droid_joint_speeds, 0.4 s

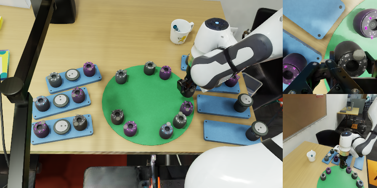R joints -42 54 27 -116 -59 154 0, 523 -86 62, -2 0 -100, -49 87 1, 52. Camera -12 202 877, 53 -10 -84, -5 -100 9

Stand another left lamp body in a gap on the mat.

[0.08, 0.07, -0.07, 0.06, -0.01, 0.04, 0.15, 0.85]
